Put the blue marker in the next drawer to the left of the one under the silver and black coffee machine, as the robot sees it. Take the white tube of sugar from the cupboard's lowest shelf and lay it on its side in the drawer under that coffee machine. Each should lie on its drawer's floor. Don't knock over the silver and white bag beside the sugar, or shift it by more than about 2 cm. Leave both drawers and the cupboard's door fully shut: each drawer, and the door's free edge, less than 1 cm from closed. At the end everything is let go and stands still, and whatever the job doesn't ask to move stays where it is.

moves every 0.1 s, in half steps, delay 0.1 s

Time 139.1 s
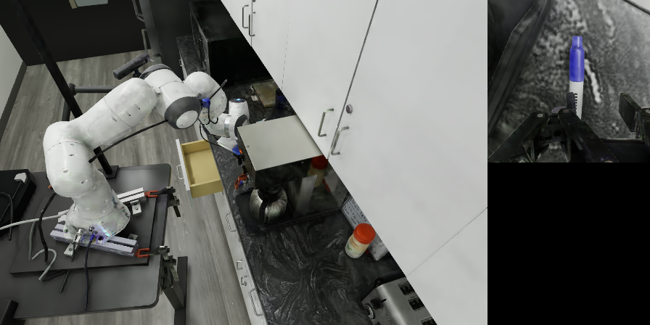C548 R500772486507597478430521569049e445627430

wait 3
R503504497
R506508494
R509512492
R509514492
R510514493
R510516493
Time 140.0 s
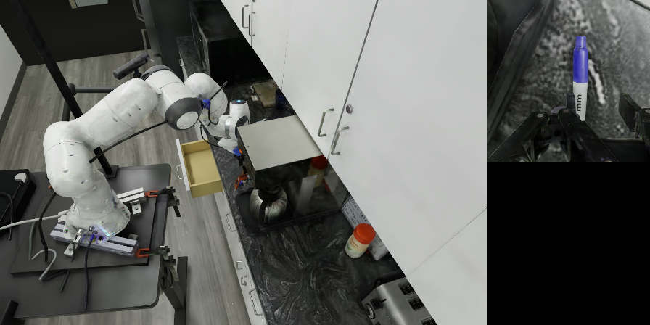C548 R501773484508597478431521569049e445628430

R513516493501496501500
R513516493
R514516492
R513518490500494503500
R511514492500494503500
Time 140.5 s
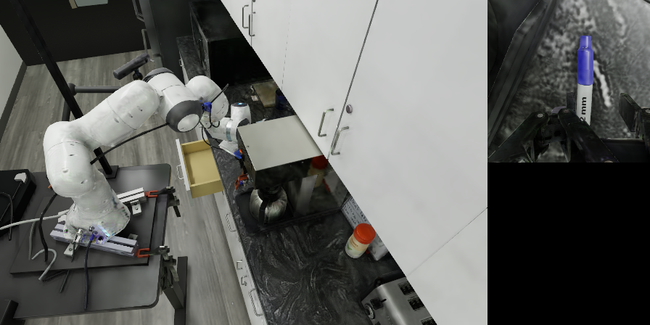C548 R502776483508597478431521569049e446630430

R513514493501494501500
R513514493501494501500
R513516493500494500500
R513516490500494500500
R514518492500494500500
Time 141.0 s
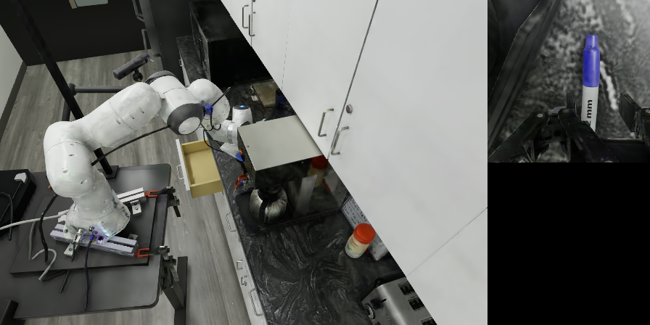C548 R504778482507597478431521569049e447632430

R514516492500492500500
R511518494501492501500
R510518496501494501500
R510520496501494501500
R508520497
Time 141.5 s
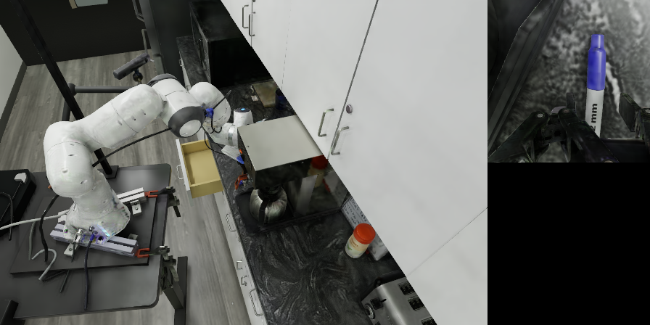C548 R505781481507597478430521569049e447634430

R507522499
R507520499
R507520499
R507520499
R507518499
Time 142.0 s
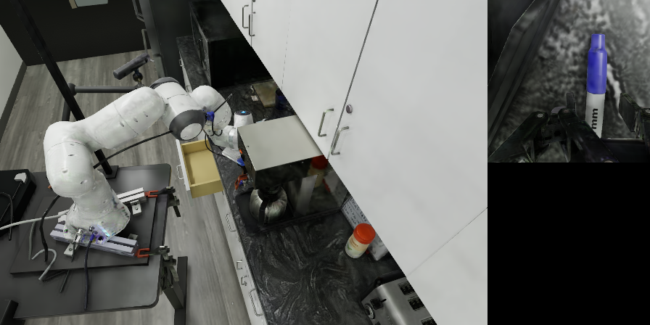C548 R505785481507597478430520569049e448637430

R507518499500494500500
R507520499499494499500
R508518500499494499500
R507520501499494499500
R507520501
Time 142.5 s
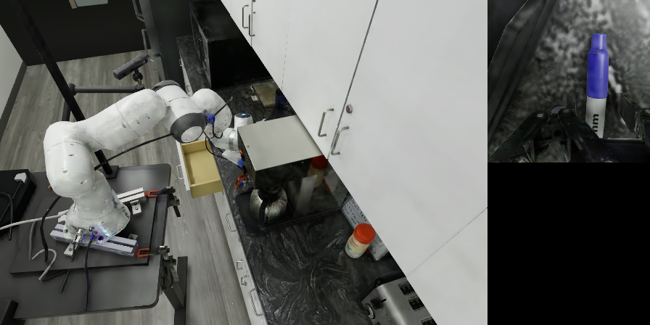C548 R505787480507597478430520569049e448640430

R506522500
R504526499
R500500500500500500500
R500500500
hold
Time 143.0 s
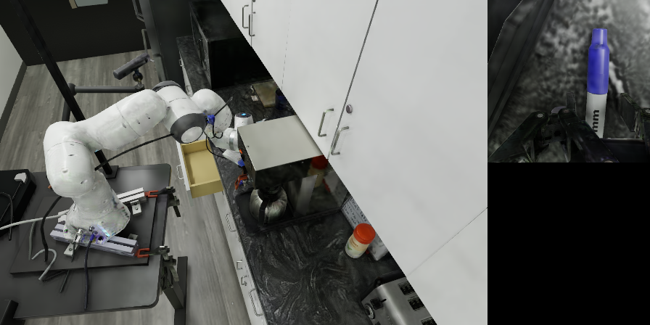C548 R506787481507597479430520569049e448641430

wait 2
R499502499
R499502499500500500460
R499502499500500500460
R497502497500500500460
R499502496500500500463
R499502496500500500473
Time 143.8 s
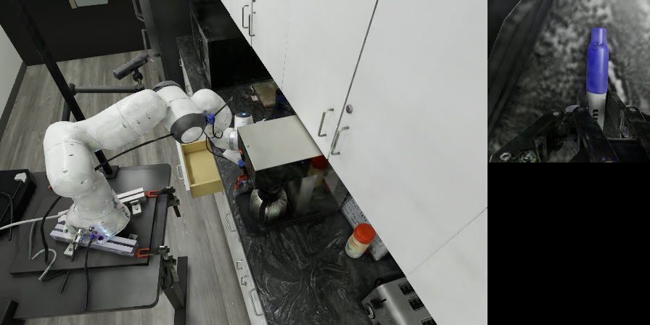C548 R506787481507597479430520569023e448641430

R499500496500500500481
R499500496500500500481
R499500496500500500481
hold
hold
hold
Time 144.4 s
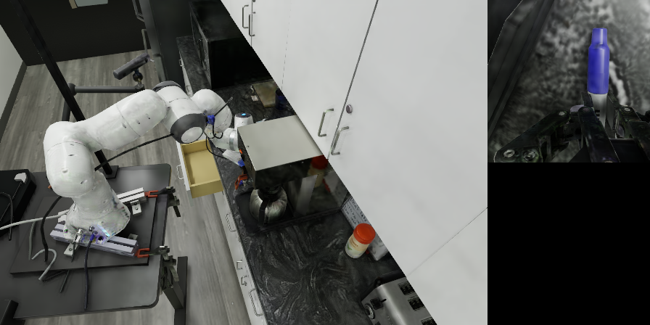C548 R506788481508597479430521569019e448640430

hold
R494494500
R490488501
R482472504499498501490
R472454508
R463434514499496501490
R460416517
R448416524497488500490
R433422527497484500490
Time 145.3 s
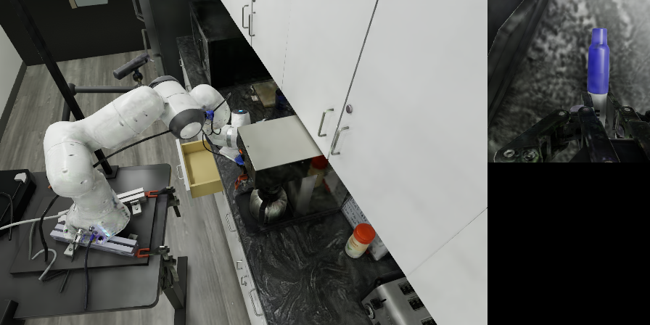C548 R501783483507598479429519568019e447635430

R418442531497478500490
R409458534496474499490
R415470534497474497490
R416478535499472499490
R419480538499472499490
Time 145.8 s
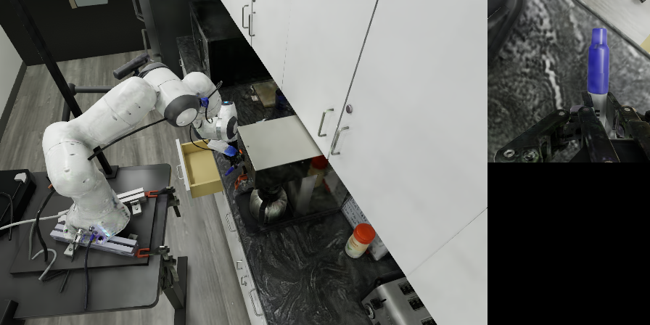C548 R486777490509598480420519557019e443627433

R422480538499472499490
R422480541499470499490
R421478542500470497490
R424478542500470497490
R424480542500470497490
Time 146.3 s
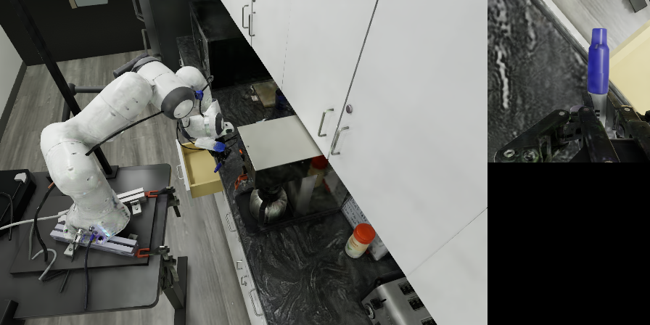C548 R470778497511598482410518541019e438624438

R424480542500470497490
R428480541500472497490
R452480531499480496490
R462478527499482496490
R470478524500484497490
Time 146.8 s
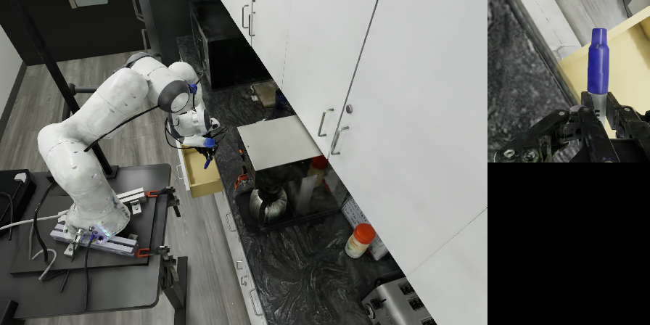C548 R455779504514598484405517525019e433623443

R472478523500486497490
R473480521500486497490
R477480520500488497490
R484480518500488497490
R487480518500490497490
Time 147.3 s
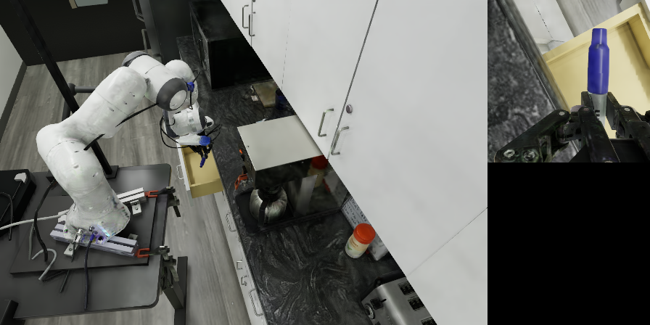C548 R448779507515598486403517518019e431623445

R489480517500490497490
R489480517500490497490
R489480517500490497490
R494480514500492497490
R499480510499492496490
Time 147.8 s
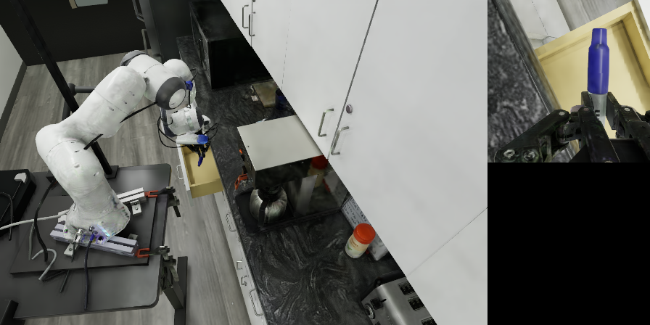C548 R445779509515598486403517514019e430623446

R503480508499494496490
R506480508500494497490
R507480507
R507480507
R506482506
R503486503
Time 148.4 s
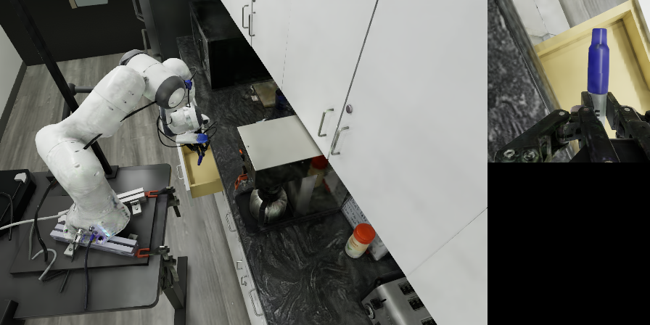C548 R445778510516598487402517513019e429623447

R503492500
R503498497
R501502496
R501504496
hold
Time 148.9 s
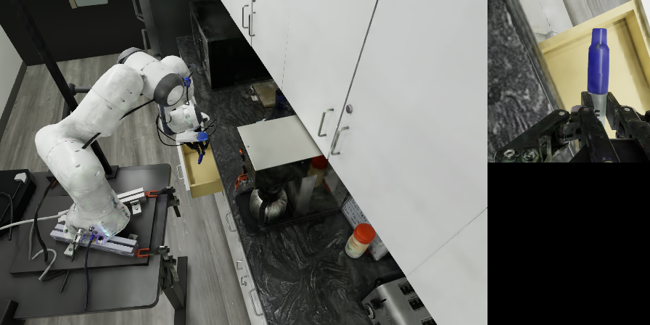C548 R445776510517598487402519511019e428621447

hold
hold
hold
hold
hold
hold
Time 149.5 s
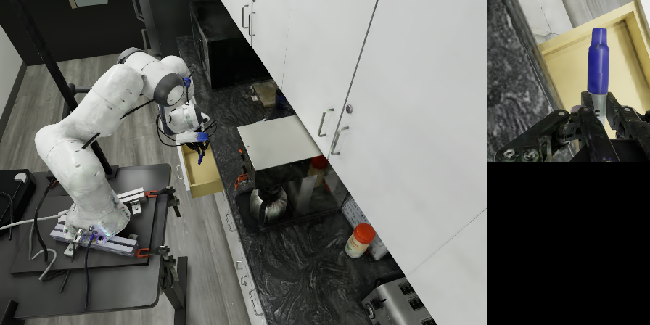C548 R445776510517598487402518511019e428622447

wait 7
R499510504
R497518506
R494540508
R493562513
R493586518
R491602523
R494592523
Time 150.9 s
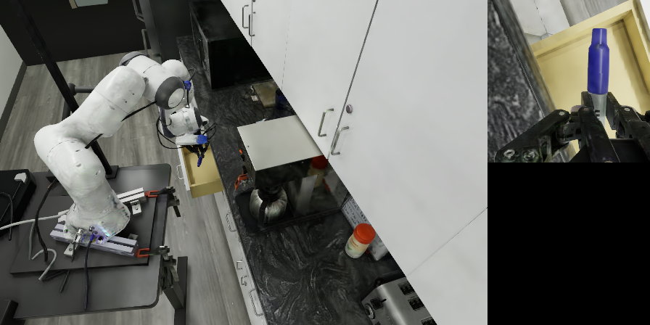C548 R443783510516598486402518510019e428627449

R496596524
R499598527
R500582525
R501586524
R501590521
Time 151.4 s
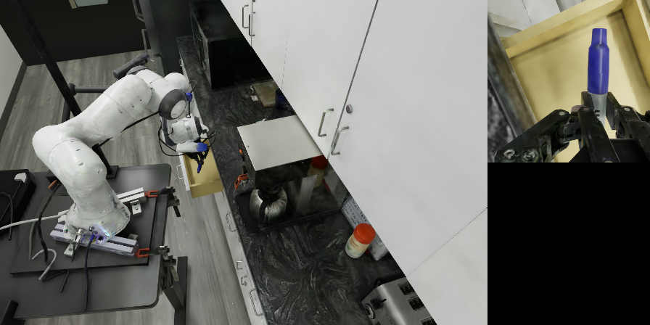C548 R441798512516598485402517510019e427641453

R504594518
R504596516
R506590514
R507584513
R508574514
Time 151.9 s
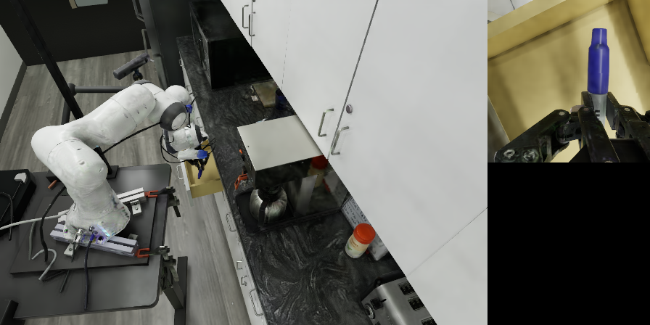C548 R440812513516598485402518511019e425654454

R508566514
R507558513
R507552510e477558500
R506544508e476550501
R506538508
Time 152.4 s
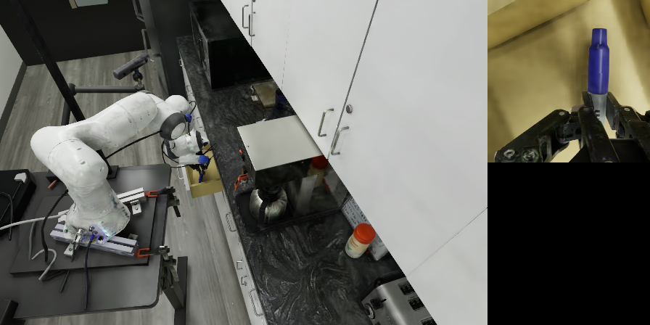C548 R441821514516598486402518511019e422664454

R504530510
R504526507
R504520504
R506516503
R504514501
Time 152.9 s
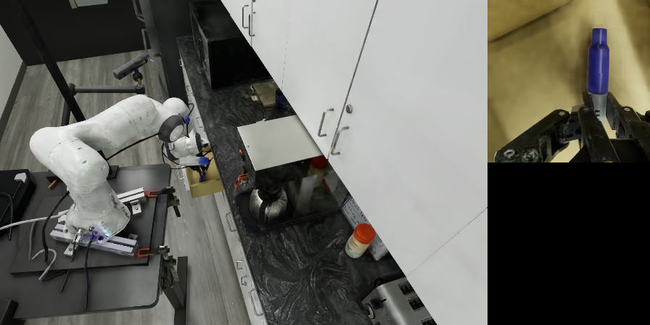C548 R441824515517598486402518511019e420668454

R504512501
R503512500501502499514
R503512500500502500512
R500510500500502500512
R500506500500500500505
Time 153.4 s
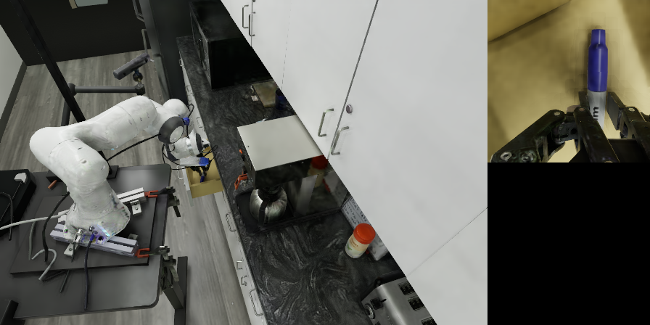C548 R441825515517598486402518511028e420669454

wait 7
R499492499
R499488496
R497474494
R494458492
R493438490
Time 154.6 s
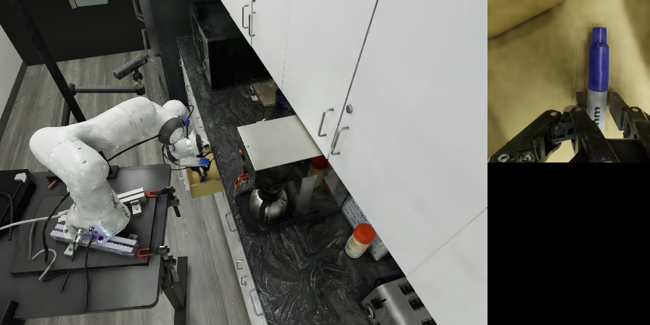C548 R441825515517598487402518511031e420669454

R493422484
R494408480e510388518
R493400476e510378516
R489390472
R483382469
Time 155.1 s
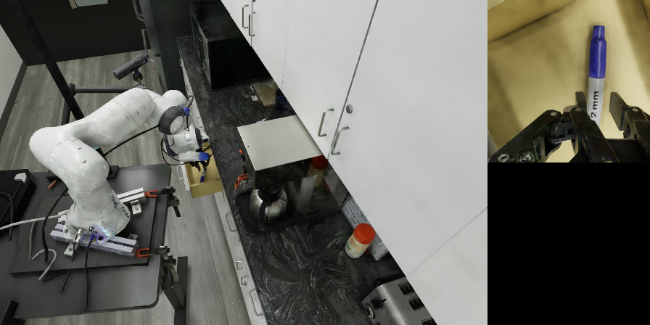C548 R441815516517598488402518509031e421658456

R473382467497500500500
R463386466497494500500
R446410466496482501495
R432432466493470501495
R421454469492458503491
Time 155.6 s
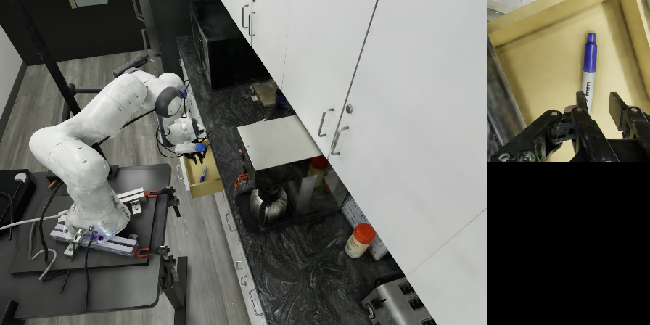C548 R437799515517598488402518504027e421641457

R417468473492450506495
R415476477492446506492
R421478480493444507500
R422478481493444507492
R422476484494444506500
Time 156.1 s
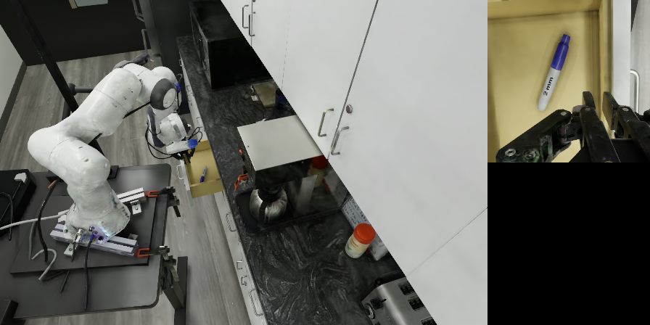C548 R422797513518598488405514473016e416636459

R424476486494444506492
R422476487494444506500
R422476487494444506492
R425478487494444506500
R435494489494448503493
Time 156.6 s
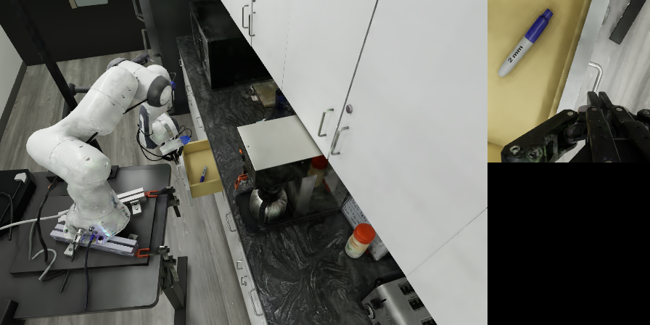C548 R407796512517598490419508442005e412635460

R445510490494450500500
R463538491494458497500
R476566493496466496500
R490570499497474494500
R500582506499478493500
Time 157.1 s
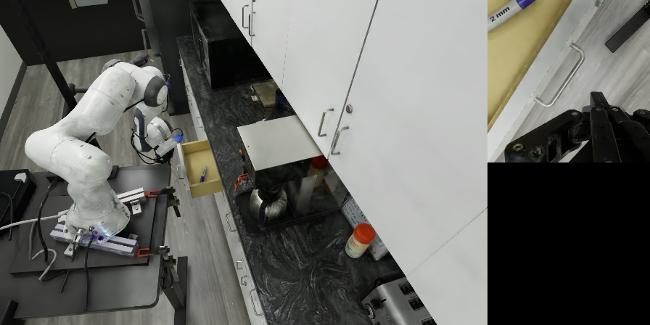C548 R398801510519598491437505422000e408638463

R503590511499478493500
R504586513499480493500
R506592514500480492500
R508596517500480492500
R520580520500482492500
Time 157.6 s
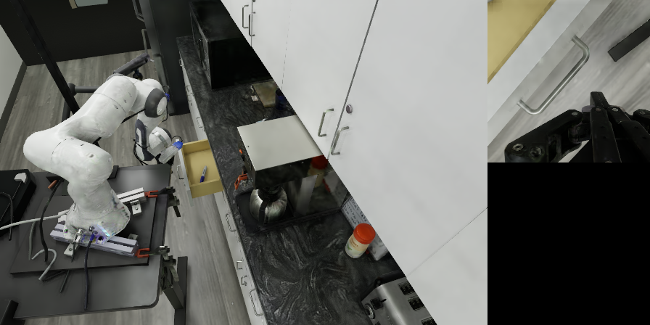C548 R398816510523597492447505415000e404652464

R527562521501486493500
R540538526503490494500
R551518528503492494500
R569508533503490494500
R581502533503490494500
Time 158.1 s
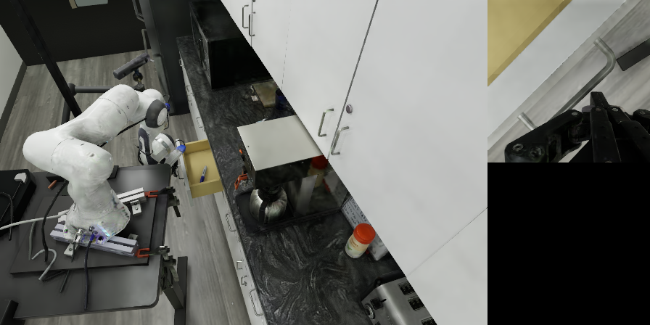C548 R403825513526596493454506411000e403663463

R600502538503490494500
R616500540504488493500
R605500537504490493500e524518487
R606498538506490494500e523520486
R603500538506490494500
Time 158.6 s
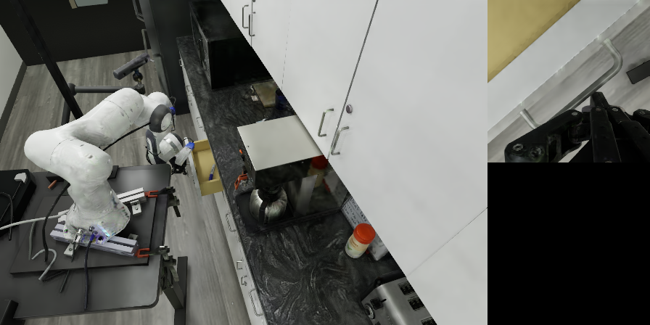C548 R417826517528596496460508409000e407666461

R583500533504492496500
R588500534506492497500
R592502536507490496500
R583502533506492497500
R583502536507492496500
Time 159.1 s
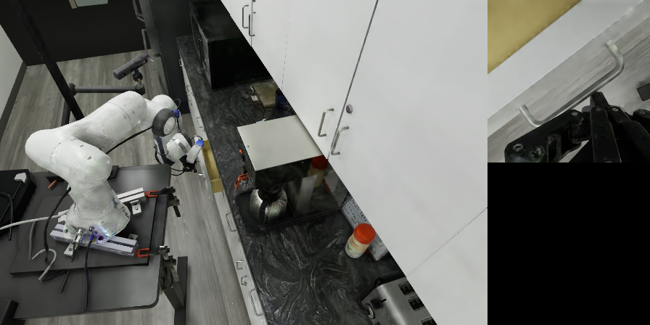C548 R431825521531595499466510406000e411669459

R578502533506494497500
R569502530506494497500
R558502527506496497500
R549502524506496500500
R542502523
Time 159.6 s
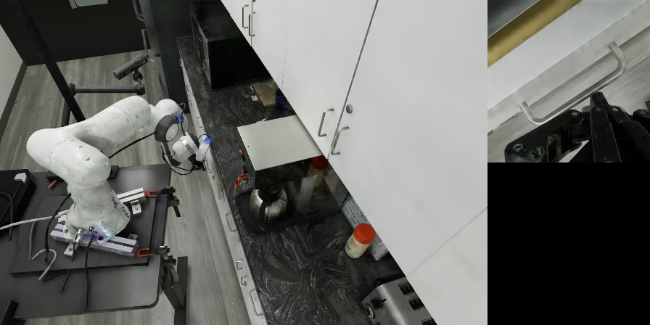C548 R442826525534594501471511405000e414673456

R537502520506498500500e504520490
R535500518e501520490
R534500517
R530500516
R530498516504498499500
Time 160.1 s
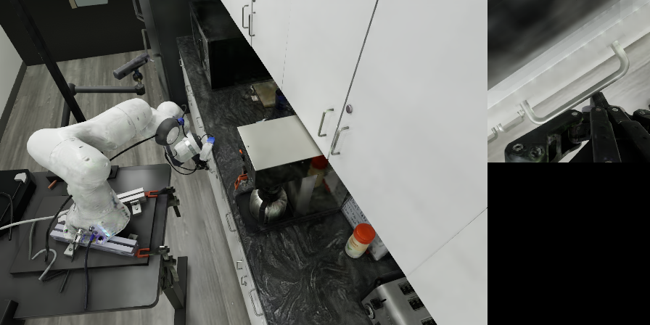C548 R446826527533594502472512405000e414675455

R528498514
R527498513
R525498511
R521498510
R520498509
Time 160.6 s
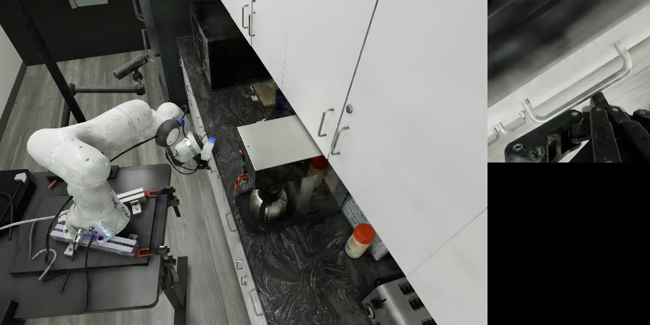C548 R448826527533594503474512404000e414676454

R520498509
R518498507
R517498506
R514498506
R507498504
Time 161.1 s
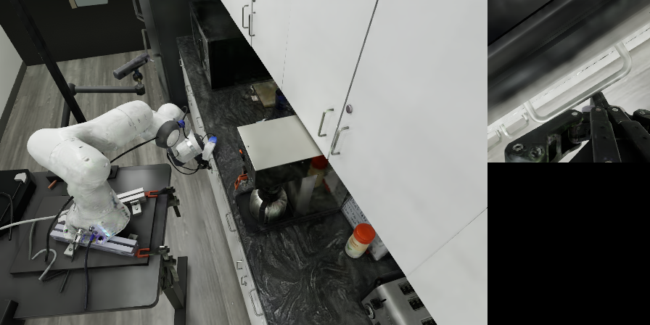C548 R449826528533594504473513405000e414677454

R506496503
R506496503
R506496503
R500494500
R493492499
R475480491
R458466486
R442432473500500497514
R431404459497500497510
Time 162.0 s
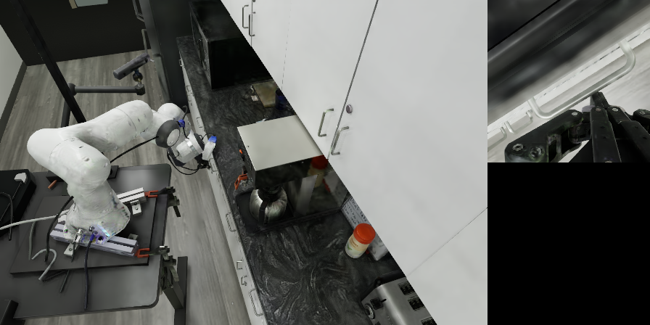C548 R448825529533594506474516405001e414674454

R429376446494502497521
R432358435492504500512
R448386433492504500530
R456394431492504500521
R459402428493504501519
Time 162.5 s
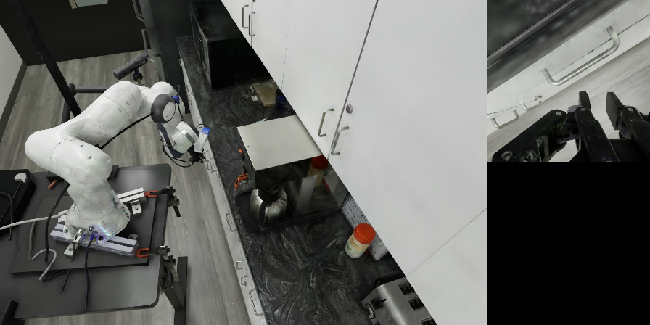C548 R441808529535593508475517405027e412654461

R459406431493504501533
R463404435493502501523
R465408439494502500539
R465412442494502500531
R466428446496502501529
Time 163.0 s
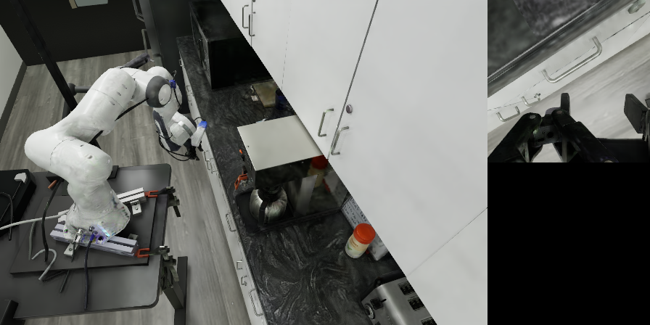C548 R439794525534594506474516405064e412639461

R466442449496502501519
R469462452496502501510
R470476456
R473484459
R473486462
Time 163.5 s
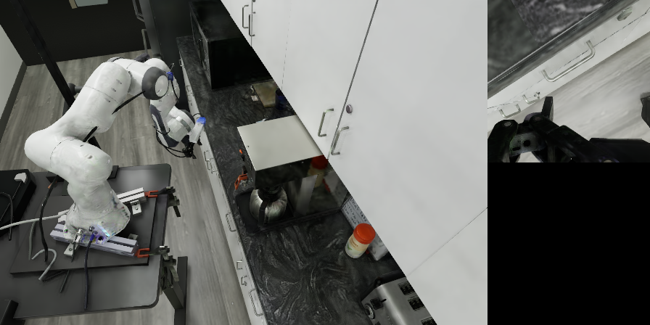C548 R438787523534594506474515405088e411631460

R475486466
R475486466
R477488469
R480492472
R486498477
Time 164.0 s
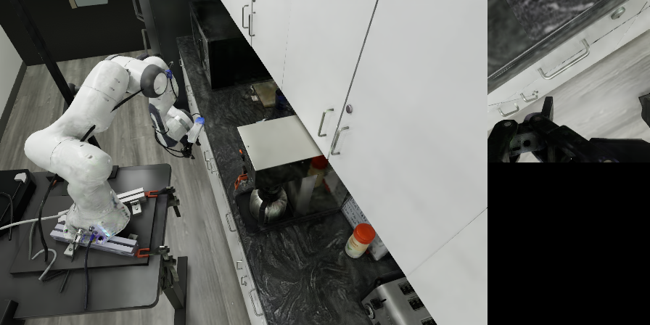C548 R436786521534594506474515405088e411628460

R493502484
R499504493
R501506499
R503504503
R501504504
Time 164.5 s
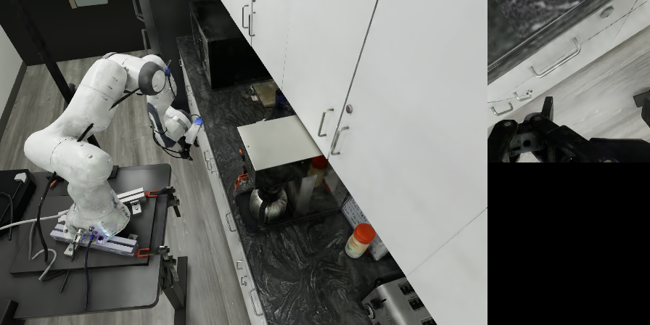C548 R435785518534594504473514405088e410626460

R501504504
R501504504
R501504504
R501504504
R501504504
R501504504
R501504504
R501504504
R500506503
R500506500
R500506500
